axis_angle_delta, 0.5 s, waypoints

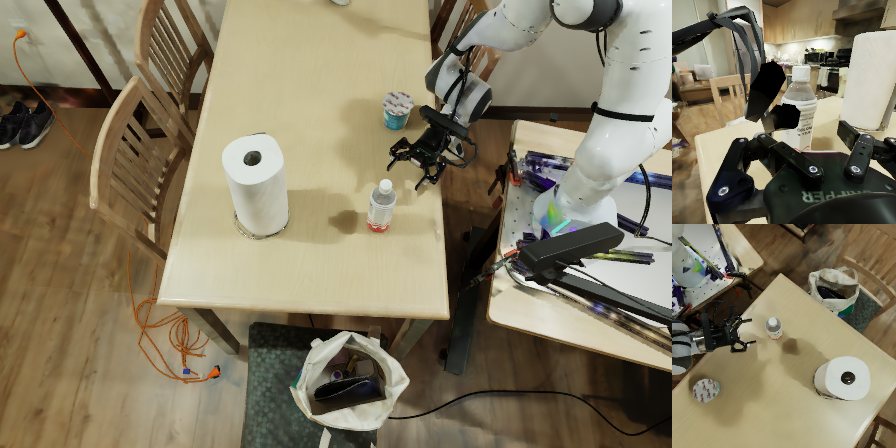R 445 84 137, 39 92 -6, 92 -39 1, 87. Camera 436 758 1144, 12 -44 -89, -96 -28 1

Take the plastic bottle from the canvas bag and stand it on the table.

position: -0.1 -0.2 0.5; rotation: 0.01 0.86 0.51 0.8; gripper: 8.7
